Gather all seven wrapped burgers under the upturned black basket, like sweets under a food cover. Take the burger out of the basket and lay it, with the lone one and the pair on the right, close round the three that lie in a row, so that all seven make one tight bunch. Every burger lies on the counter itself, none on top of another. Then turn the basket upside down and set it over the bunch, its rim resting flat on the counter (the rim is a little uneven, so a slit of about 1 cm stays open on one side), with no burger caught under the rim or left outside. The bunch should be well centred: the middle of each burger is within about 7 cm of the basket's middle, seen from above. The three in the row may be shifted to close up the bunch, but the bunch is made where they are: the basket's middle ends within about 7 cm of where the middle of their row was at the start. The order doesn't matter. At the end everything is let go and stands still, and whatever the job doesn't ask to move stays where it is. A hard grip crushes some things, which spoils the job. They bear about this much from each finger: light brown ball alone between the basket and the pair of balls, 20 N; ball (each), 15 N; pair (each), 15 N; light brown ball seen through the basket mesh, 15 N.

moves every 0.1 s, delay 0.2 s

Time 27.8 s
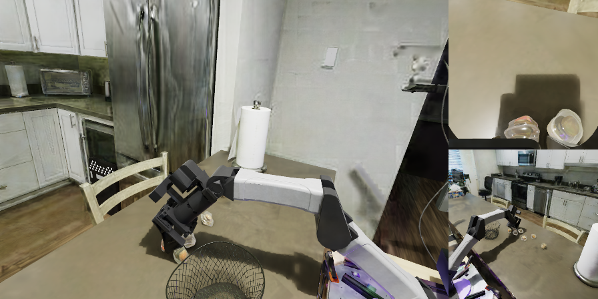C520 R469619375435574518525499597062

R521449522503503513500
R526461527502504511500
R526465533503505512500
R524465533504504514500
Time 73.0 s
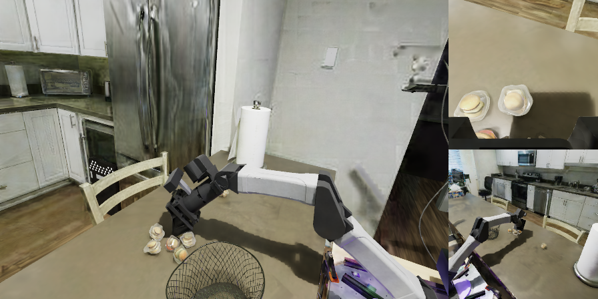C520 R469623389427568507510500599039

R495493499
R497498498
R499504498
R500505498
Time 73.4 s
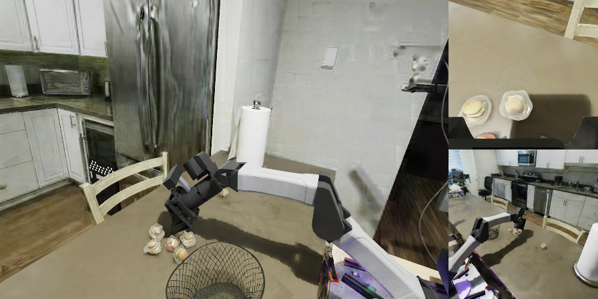C520 R468620389425566508509499600043

R499505498
R499505498
R499504498
R499504499
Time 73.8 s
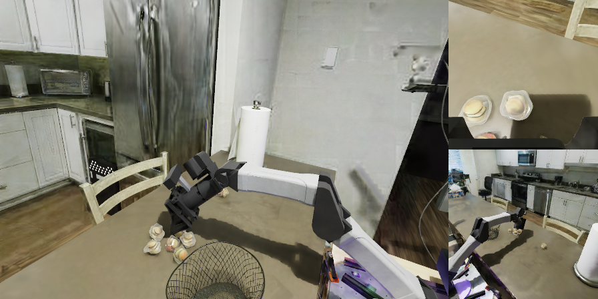C520 R468620389425566507509499600043

R499504499
R499503499
hold
hold
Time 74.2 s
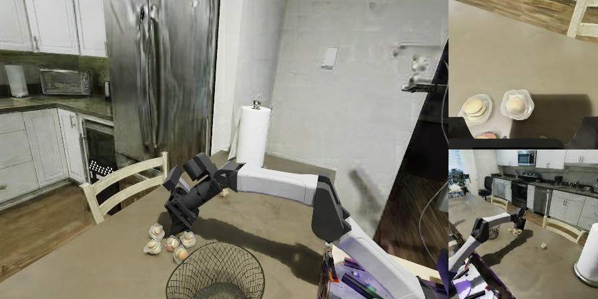C520 R468621389426567506508499600043

R499498500
R500498501
R500498501
R500498501
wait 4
R500492501501500501505
R501485501501500503505
R502472501502500505507
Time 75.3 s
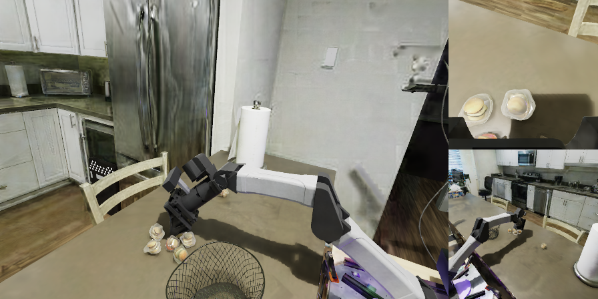C520 R468622388426567506508499600044

R503459500503500507500
R504438504504501511509
R505418507506502514506
R504423507506502514506
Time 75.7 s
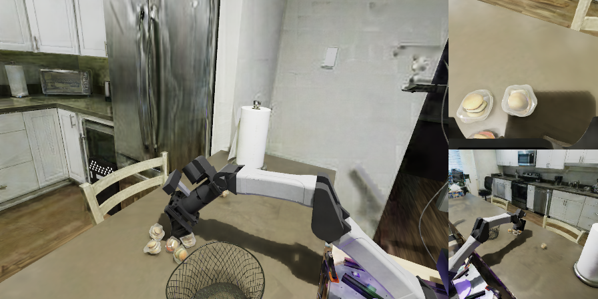C520 R469623388427568506508500600052

R513436519505506511500
R521454531503510508500
R526468539502513505500
R530474550501517504500
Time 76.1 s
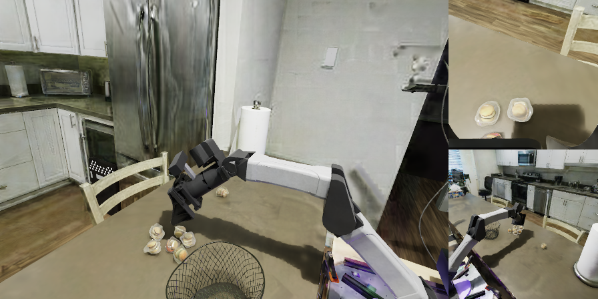C520 R471607388421561509508497600058

R530473553501519505500
R530469552502520506500
R522466539503516507500
R521464538503516507500
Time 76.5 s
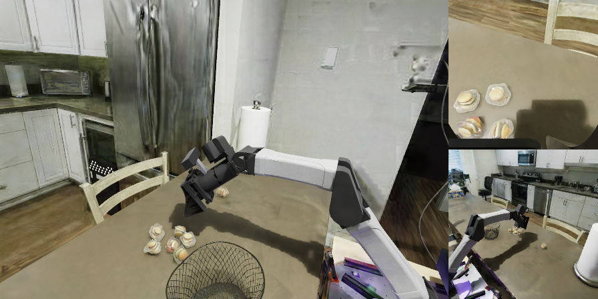C520 R479609399425564515519499598058

R522464540503517507500
R527466545503519506500
R524469539503517506500
R527470542503518505500
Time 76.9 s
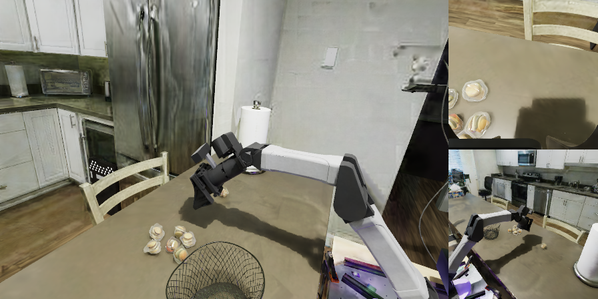C520 R484608408427564523530499596058

R528470542503518505500
R530469545503519505500
R526469537503516505500
R528469539503517505500
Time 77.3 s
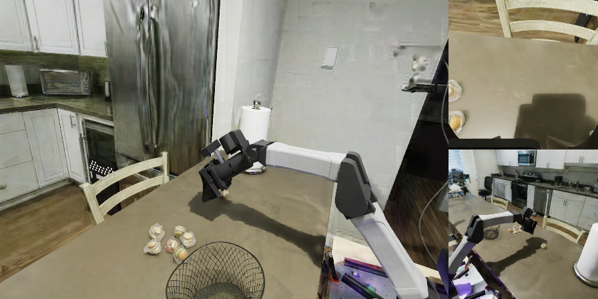C520 R491608418431565532541499591058

R529468540503518504500
R531468542502519504505
R527469536502516504500
R527480533501515502500
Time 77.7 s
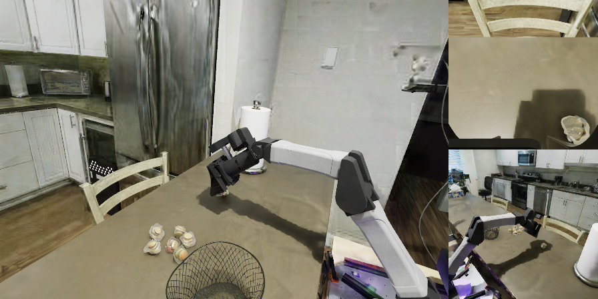C520 R497607428435564540552499586060

R525493527499514499500
R523499524497513498500
R521501523497512498500
R520507521497512498500
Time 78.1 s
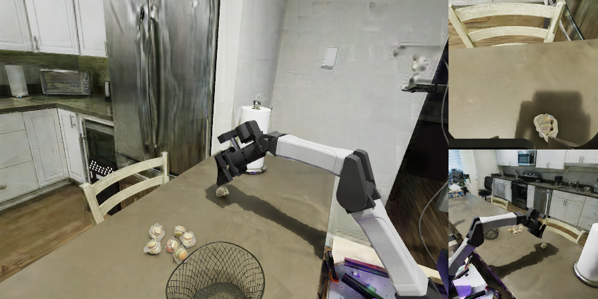C520 R502602437438562548560499580063

R520512517496511497500
R517514514496509496500
R514516511496508496500
R513516510496507496500
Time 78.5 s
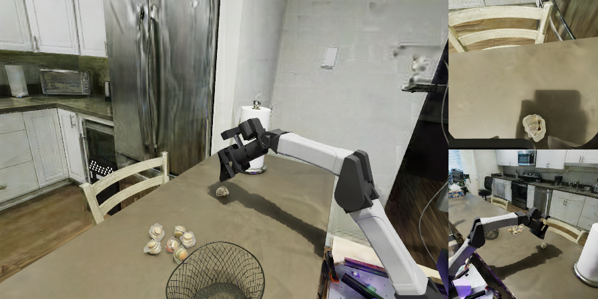C520 R505601442440562551564499577063

R513515510496507496500
R513512510496507497500
R512508510497507498500
R512505510498507498500
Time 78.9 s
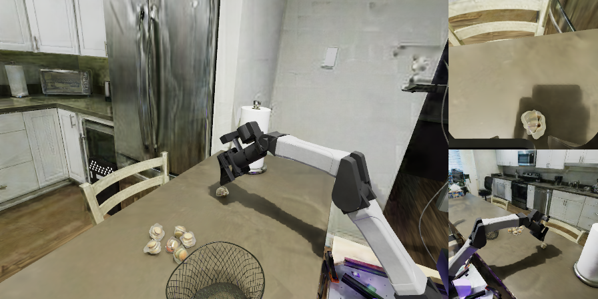C520 R505606442442565549565499576063

R511502510498507499500
R511502510499507499500
R511502510499507499500
R511502510499507499500
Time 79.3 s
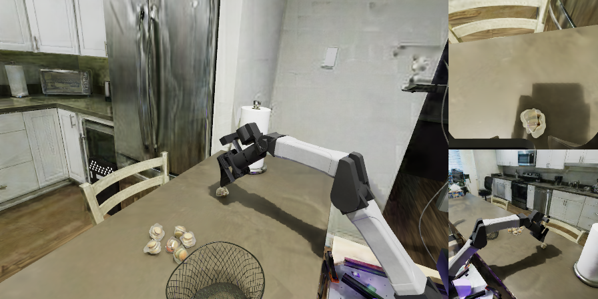C520 R506606442443566549565500576063

R510502508499506499500
R507502506499504499500
R503501502
hold
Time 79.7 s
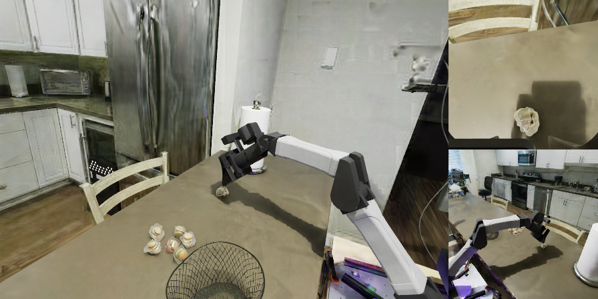C520 R508607444446567552569500572063

R499500498
R498500498
R498500498
R498499499
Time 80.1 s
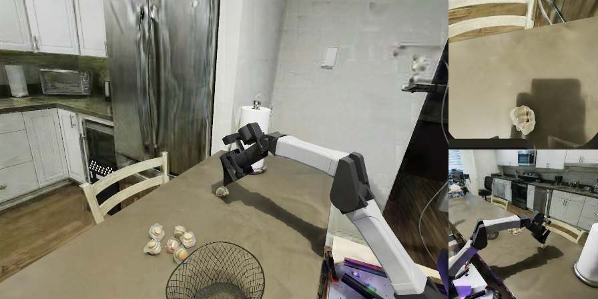C520 R509607445447567552570500571063

hold
R495507503
R492516506501499501500
R488525509502499502500
R485528512503500503500
R486523512503500503500
R486520512504500504500
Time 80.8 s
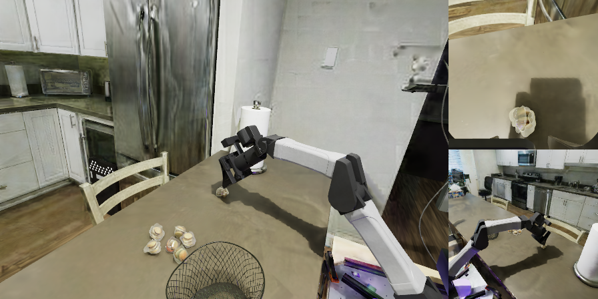C520 R508612446448568552570500571063

R486516511504500504500
R486512511505500505500
R488508509504500504500
R489509508504500504500
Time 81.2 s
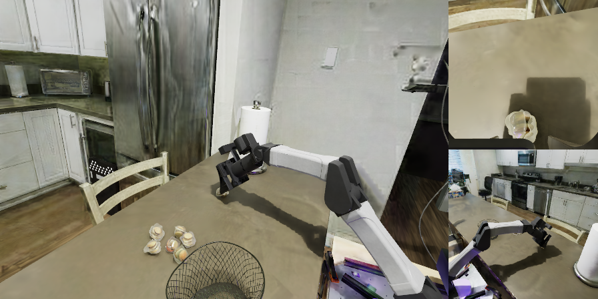C520 R506618448447567552570500571063

R490509507503500503500
R490510506503500503500
R491510505502500502500
R491509505502500503500
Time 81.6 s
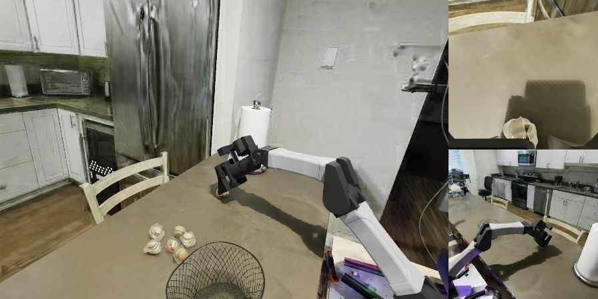C520 R504620450446565553570500571063

R491508505503500503500
R491504505503500503500
R491504505503500503500
R492505504503499502495
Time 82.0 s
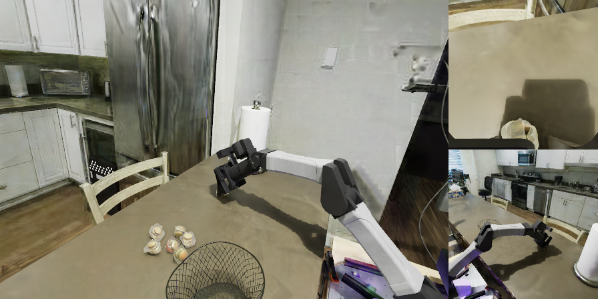C520 R504622450446565553570500571063

R493504503503499502495
R493502503503500502495
R493500503503500503495
R494501503503499502495
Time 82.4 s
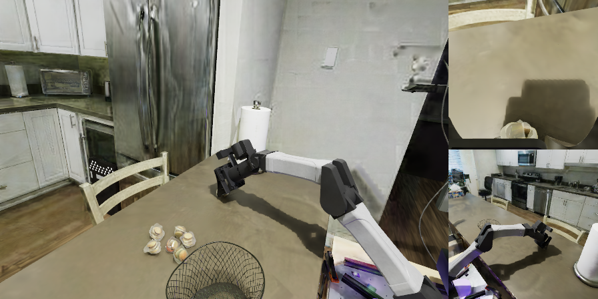C520 R503623451446565553570500571057

R495502501
R496501500
R497501499
R498500499
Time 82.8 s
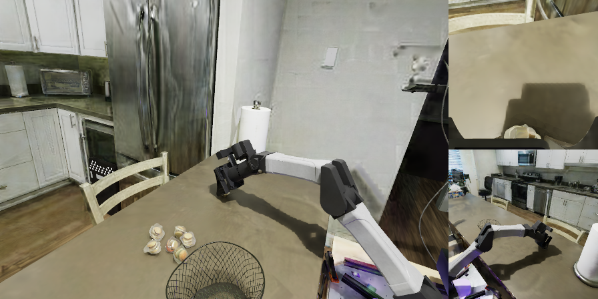C520 R502623452445563555570500571053

R498501498
R499501498499500500495
R500502498499500500495
R500502499499500500495
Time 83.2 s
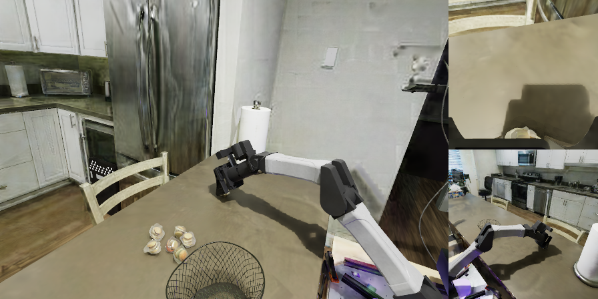C520 R501623452444562555570500571049

R501502499499500500495
R501501500500500500495
R501501500500500500495
R500501500500500500495
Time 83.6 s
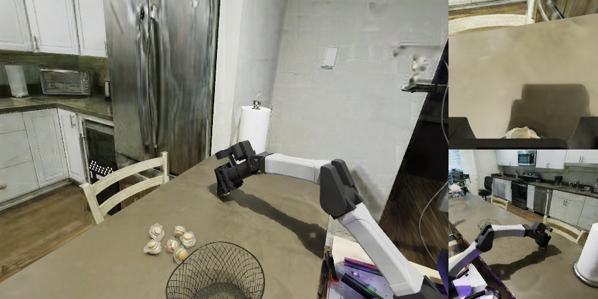C520 R501623452444562555570500571040

R500499500500500500495
R500499500500500500495
R500499500500500500495
R501492500501500501495
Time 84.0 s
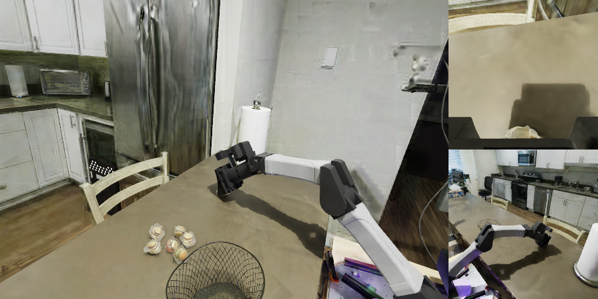C520 R502624452444562555570500571036

R501484499502500502507
R501471499503500503500
R503457498505500505500
R504440496507500507500
